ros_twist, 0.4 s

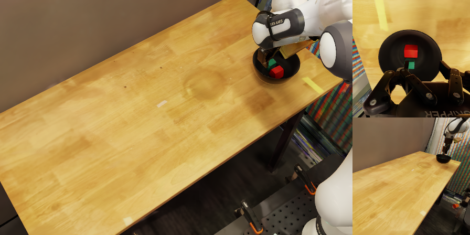R 565 -242 105, 2 -9 -100, -2 100 -9, 65. Camera -84 556 1181, 48 -29 -83, -52 -86 0

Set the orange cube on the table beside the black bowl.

twist: {linear: {x: -0.009, y: -0.048, z: -0.006}, angular: {x: 0.10, y: 0.01, z: -0.05}}
gripper: {position: 0.064}
